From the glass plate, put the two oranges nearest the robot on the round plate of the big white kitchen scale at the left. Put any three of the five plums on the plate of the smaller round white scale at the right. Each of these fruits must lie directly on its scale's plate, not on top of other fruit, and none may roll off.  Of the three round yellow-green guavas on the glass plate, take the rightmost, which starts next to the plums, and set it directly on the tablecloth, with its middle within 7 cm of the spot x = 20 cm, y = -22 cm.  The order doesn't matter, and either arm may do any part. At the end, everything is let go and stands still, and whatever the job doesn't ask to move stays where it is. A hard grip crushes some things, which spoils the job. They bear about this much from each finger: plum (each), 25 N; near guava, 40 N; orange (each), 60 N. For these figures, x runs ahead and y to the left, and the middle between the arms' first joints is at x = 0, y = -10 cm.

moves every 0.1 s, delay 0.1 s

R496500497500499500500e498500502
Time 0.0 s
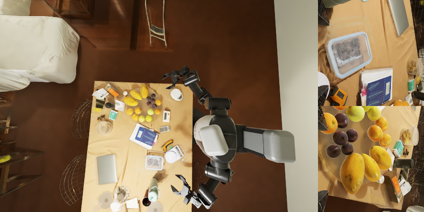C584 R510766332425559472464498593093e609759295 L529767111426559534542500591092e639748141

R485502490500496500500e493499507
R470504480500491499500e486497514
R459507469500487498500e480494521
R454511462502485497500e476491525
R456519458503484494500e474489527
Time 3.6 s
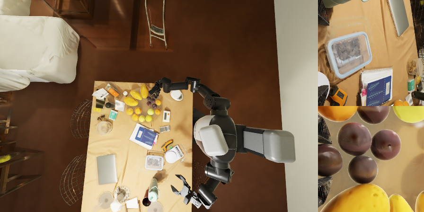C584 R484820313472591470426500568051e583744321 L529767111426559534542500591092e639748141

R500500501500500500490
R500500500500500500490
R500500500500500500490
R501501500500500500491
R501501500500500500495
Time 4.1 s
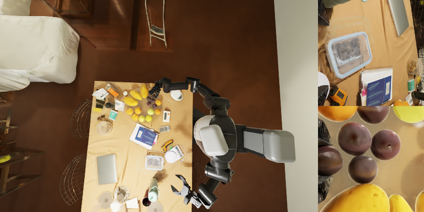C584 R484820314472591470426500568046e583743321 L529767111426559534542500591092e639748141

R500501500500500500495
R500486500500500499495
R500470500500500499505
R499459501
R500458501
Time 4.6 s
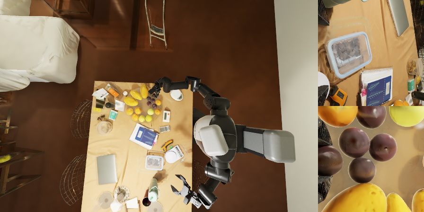C584 R485811313474592470427501568046e584742324 L529767111426559534542500591092e639748141

R509462501
R515465501
R510480500
R502493499
hold
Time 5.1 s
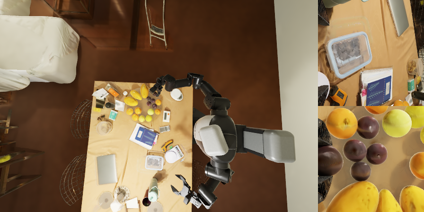C584 R489798314473592470427500568046e588739328 L529767111426559534542500591092e639748141

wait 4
R502501500e503501500
R507503499499497501500e508502501
R514507498499494501500e515503501
R522510498498492500500e521504502
R529512498498490500500e527503502
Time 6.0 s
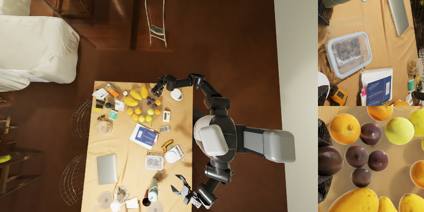C584 R495801312475590465420501559046e596739329 L529767111426559534542500591092e639748141

R536512500498489501500e533502503
R543512501498487501500e538500503
R548511503499485501500e540497503
R553509504500484500500e541494503
R557506506501484500500e542490503
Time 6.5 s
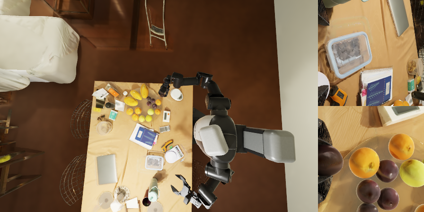C584 R516805311483589458407500537046e612738330 L529767111426559534542500591092e639748141

R558503507501484500500e542486503
R559500508502483500500e540483503
R558498509502483500500e537481503
R556496509502484499500e533480503
R551495509503485498500e528480502
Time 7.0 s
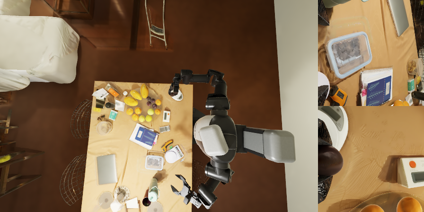C584 R545804314496590456400498506046e630731331 L529767111426559534542500591092e639748141

R544494508503487499500e523481502
R536494506502489499500e519483502
R527495505502492499500e513487501
R516497504501495499500e507492501
R507499502e503497500
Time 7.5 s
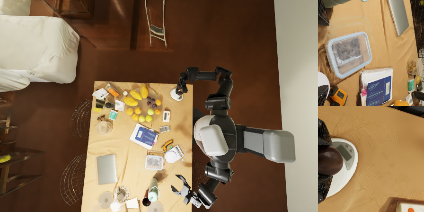C584 R561802316505591460401500487046e639724332 L529767111426559534542500591092e639748141

hold
hold
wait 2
R500506500
R500512500
R499515500
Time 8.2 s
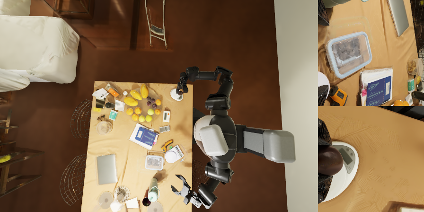C584 R561804316506591460401500487046e639723332 L529767111426559534542500591092e639748141

R499515500e495495506
R499515500e495495506
R502516499
R501514499
R500509499
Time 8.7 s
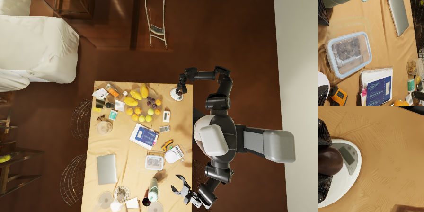C584 R561811316506591460401500487046e636723333 L529767111426559534542500591092e639748141

R499506500
R499503500500500501518
R499501500500500501518
R500501500500500500513
R500501500501500500505
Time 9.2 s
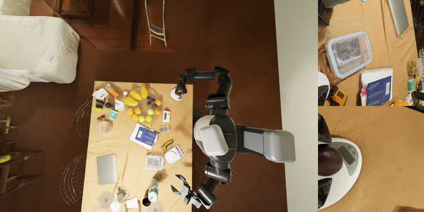C584 R561812316505591459401500487062e636724333 L529767111426559534542500591092e639748141

hold
hold
hold
R501478500
R501456500
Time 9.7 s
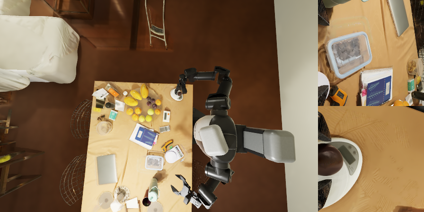C584 R562810316506591460401501487062e636722334 L529767111426559534542500591092e639748141

R488446498500500501522
R480447495500500501522e493481514
R485468496501499501517e493484513
R496490500501499500507
hold
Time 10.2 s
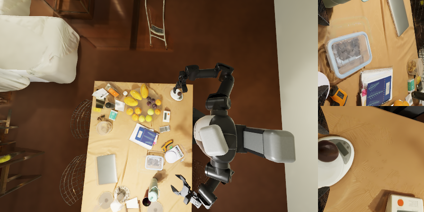C584 R556791315505591460401500487085e637717337 L529767111426559534542500591092e639748141

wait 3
L498501501e499501500
L492502505502500501500e497502501
L483504510504499503500e493505501
L474506516506499505500e489508503
L467507523509499505500e485510504
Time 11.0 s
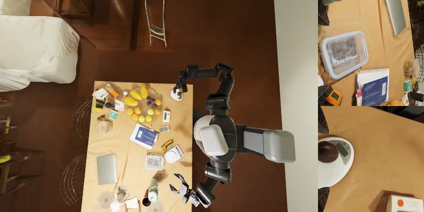C584 R557791315505591460401500487085e637717337 L521769116423553536540496591092e635751142

L461508529511499505500e481512504
L455509536512500506500e478513505
L450509544513500506500e475513506
L447509552514500504500e472514507
L446508561514501503500e469514508
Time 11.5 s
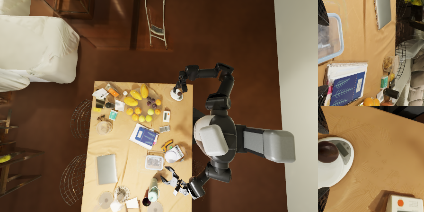C584 R557791315505591460401500487085e637717337 L496773136418537544539480590092e623756145

L446506570514502502500e467513509
L449505579514503500500e465511510
L453504588513504498500e464510511
L459503595511505497500e463508512
L467502601509507495500e462506512
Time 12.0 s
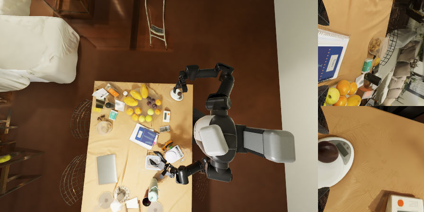C584 R557791315505591460401500487085e637717337 L474776172420529552540462583092e607761149

L476502605507508494500e461504512
L486502607504510494500e462502512
L497505606500511493500e462500512
L507507601496511492500e463498512
L517509596493512493500e464496512
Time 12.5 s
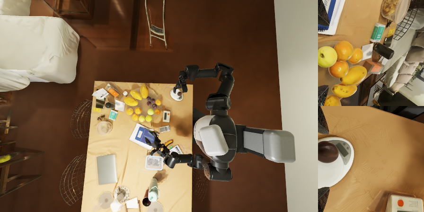C584 R557791315505591460401500487085e637717337 L469779224433537564545453576092e589762155

L524512587491512494500e467494512
L531516576488512495500e469493511
L534519563486511497500e471492510
L535521551484510498500e473491509
L535524539483510499500e475491508
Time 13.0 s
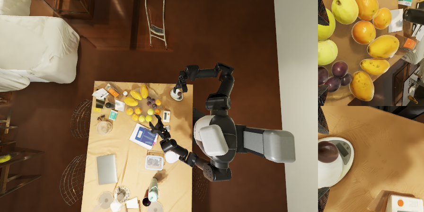C584 R557791315505591460401500487085e637717337 L484788258448557563555466576092e574759161

L531524529483509500500e477491508
L528524519483508501500e480491507
L524522511484507502500e483492505
L519520505486506503500e485493504
L515517502488505503500e488494503
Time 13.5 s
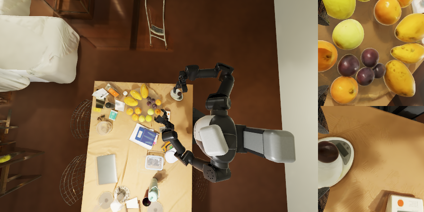C584 R557791315505591460401500487085e637717337 L498801267453573549565491575092e564754164

L511514498490504503500e490495502
L507510497492503502500e493496502
L504506497495501501500e495497501
L502502500e498499501
hold
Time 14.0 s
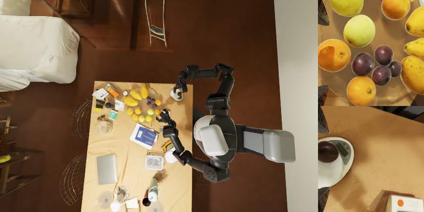C584 R557791315505591460401500487085e637717337 L500804266453577544568500574092e561753165

hold
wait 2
L497505502500500500494
L495510504500500500494
L495512505500500500494
L496510505e490494499
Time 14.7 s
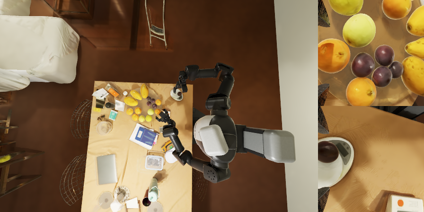C584 R557791315505591460401500487085e637717337 L499808267453577543567500574087e560752165

L496511505e488493498
L493514501
L496515502
L496513504
L496512505
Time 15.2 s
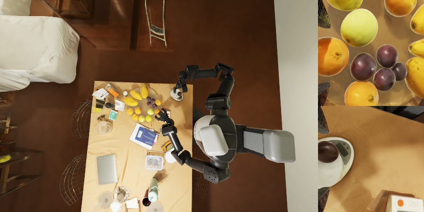C584 R557791315505591460401500487085e637717337 L496814269453577544567500574086e557750166

L496513504e491494503
L496514504e490493503
L494514502
L497509502
L500502502500501500494
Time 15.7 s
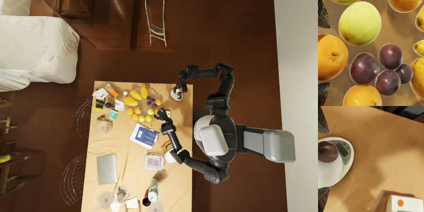C584 R557791315505591460401500487085e637717337 L495820271453577543568500574085e554748168

L500499501500501500494
L500499500500500500487
L500499500500500500487
L500500500500500500487
L500500500500500500487
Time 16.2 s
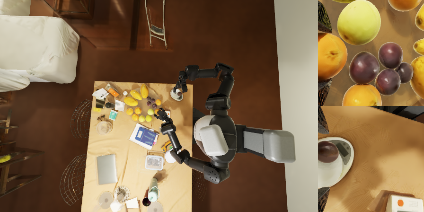C584 R557791315505591460401500487085e637717337 L494820271453577544568500573069e554748169

L500500500500500500487
L500500500500500500487
L500500500500500500487
L500500500500500500488
L500500500500500500494
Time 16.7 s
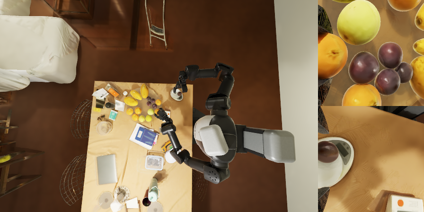C584 R557791315505591460401500487085e637717337 L494820271453576544568500574064e554748169

L500500500500500500494
L500485500500500500494
L500471500500500500504
L497459500
L497457498e486489490
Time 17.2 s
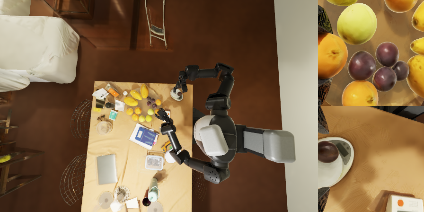C584 R557791315505591460401500487085e637717337 L496809270454577543568499573064e552747166

L499460491e486490484
L500463484
L500478489
L497490498
L499498500
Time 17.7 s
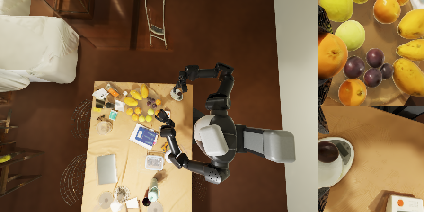C584 R557791315505591460401500487085e637717337 L496798266453577544568500573064e550745162

hold
hold
L499498501
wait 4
Le501501500
L501499502503499498500e504504498
L503499503507498496500e510508496
L502498502510497495500e516512493
L500498498512495494500e521515490
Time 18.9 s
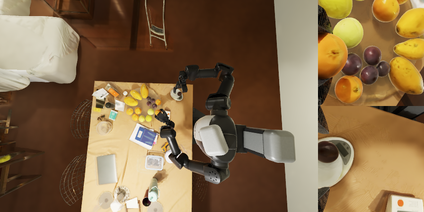C584 R557791315505591460401500487085e637717337 L496797268455574549566491574064e554748160

L497497494515494493500e526517488
L494497488516492493500e531519486
L489498478517490494500e536519484
L487499469517489495500e542518482
L485504455516488496500e546516480
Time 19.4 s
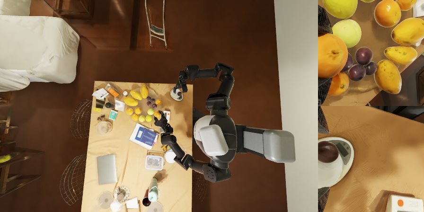C584 R557791315505591460401500487085e637717337 L491794259454560565552459575064e572756152

L484506443515487498500e550514479
L485510428512486499500e554510478
L490512416509486501500e557505477
L496514405505487503500e559500476
L505515398501488504500e560494475
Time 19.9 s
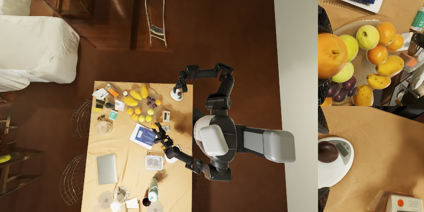C584 R557791315505591460401500487085e637717337 L485798220438547563537447576064e599758141

L514512393497490505500e560488475
L524509393494493505500e559482475
L532504395490495506500e557476475
L539499400487498505500e554471476
L545494410485502503500e549467477
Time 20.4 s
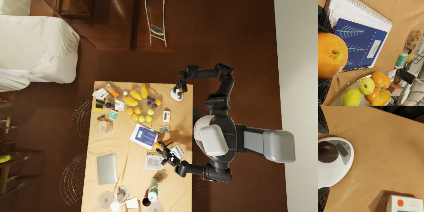C584 R557791315505591460401500487085e637717337 L497799173429547552536460584064e624750130

L547489419483505502500e544463478
L548485430483508501500e539461480
L547483441483510500500e534460481
L545483450483511498500e529459483
L543483460484512496500e523461485
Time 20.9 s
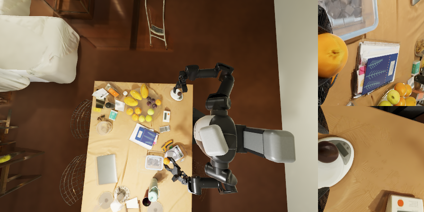C584 R557791315505591460401500487085e637717337 L520792140436560548550485585064e643732120

L539483468485512495500e519463487
L534485475487512495500e514467489
L529487480489511496500e511471491
L523490485491509496500e508476493
L517493490493506496500e505483495
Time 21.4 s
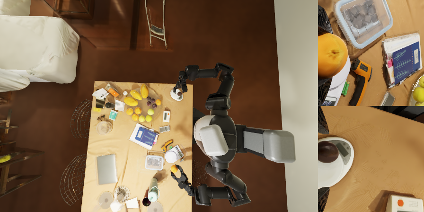C584 R557791315505591460401500487085e637717337 L536785128450574545565499576064e650718115

L510496494496504498500e502490497
L505499498e501495498
L502500499
hold
hold
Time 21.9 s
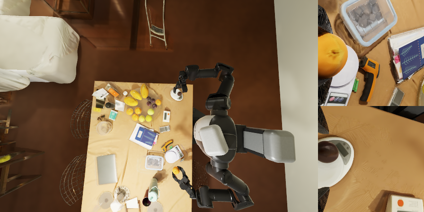C584 R557791315505591460401500487085e637717337 L539783126453576544568500573064e651714114

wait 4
L499506502
L496511504
L495514505
L494514505
L495513505
L494513505
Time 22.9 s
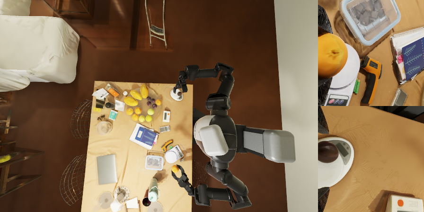C584 R557791315505591460401500487085e637717337 L537790128453577544568500573064e648716112

L494513505
L494513505
L495513505
L495513505
L494513505
